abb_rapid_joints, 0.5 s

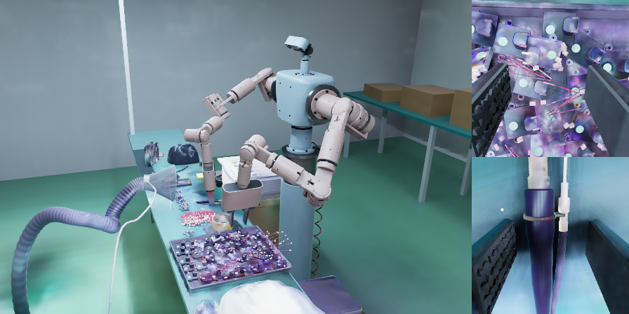R joints -26 105 24 -34 55 87 -120, 439 -44 14, -7 2 -100, 26 97 1, 45. L joints -124 -63 127 -104 -56 102 42, 445 339 102, 0 -28 -96, -100 0 0, 48. Camera 938 1679 891, -32 -88 -34, -94 34 0
T_ROB_R: MoveAbsJ [-26.4,105.0,23.9,-34.4,54.7,86.8,-119.8], vmax, fine, tool0;
T_ROB_R: g_MoveTo 45.5;
T_ROB_L: MoveAbsJ [-124.0,-63.5,127.1,-104.3,-55.6,102.0,42.4], vmax, fine, tool0;
T_ROB_L: g_MoveTo 48.4;

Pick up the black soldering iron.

T_ROB_R: MoveAbsJ [-26.1,104.8,24.0,-35.1,54.9,87.4,-119.9], vmax, fine, tool0;
T_ROB_R: g_MoveTo 0.0;
T_ROB_L: g_MoveTo 47.8;
